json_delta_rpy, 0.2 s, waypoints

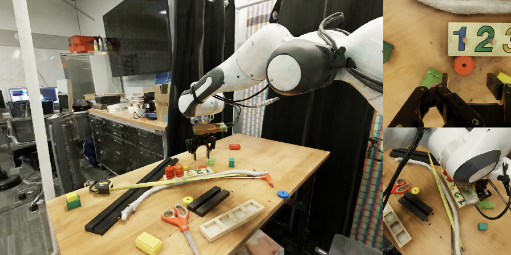R 718 -119 54, 0 0 -100, 44 90 0, 56. Camera 130 478 406, 71 -66 -24, -69 -73 -4

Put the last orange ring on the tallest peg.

{"arm": {"position": {"x": -4.5, "y": 3.9, "z": -7.6}, "rotation": {"roll": 0.3, "pitch": 0.3, "yaw": -3.5}}}
